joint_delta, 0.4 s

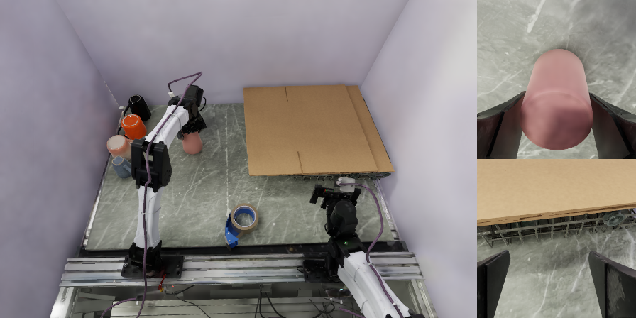R joints 12 28 0 19 20 0, 263 -308 113, 98 -14 -14, -13 -99 5, 92. L joints -12 133 121 -56 -22 -38, 515 233 93, 43 27 -86, 50 -86 -2, 69. Camera -178 9 956, 55 2 -83, 3 -100 0

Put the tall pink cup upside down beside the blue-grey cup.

L503502580402507501459
